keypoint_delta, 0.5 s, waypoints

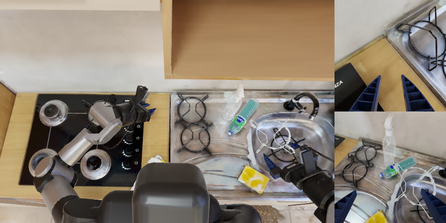R 385 929 219, -32 57 76, 92 0 39, 102. L -87 1116 466, 54 71 46, 76 -18 -62, 33. Camera 1203, -1 93 37, 100 1 0

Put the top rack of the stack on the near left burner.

L630517479494519465501510486
